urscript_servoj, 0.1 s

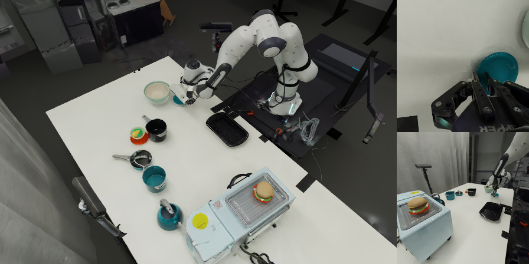R joints -7 31 -33 -127 15 161 131, 416 -420 25, 0 -24 -97, 0 -97 24, 18. Camera 1163 501 1219, -42 -45 -79, -73 68 0
servoj([-0.1242, 0.5374, -0.5839, -2.2100, 0.2595, 2.8113, 2.2901])
rq_move(204)

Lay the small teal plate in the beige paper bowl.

servoj([-0.0038, 0.3991, -0.7246, -2.2307, 0.1583, 2.6833, 2.3434])
rq_move(255)
